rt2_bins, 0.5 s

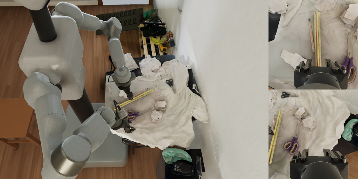R 346 -204 155, 41 22 -88, 47 -88 0, 47. L 330 44 59, 16 7 -98, 45 -89 1, 42. Camera 347 -623 1239, 1 52 -85, 100 -1 0

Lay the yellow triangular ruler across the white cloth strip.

0 128 128 128 128 128 128 121 128 128 120 128 128 129 136
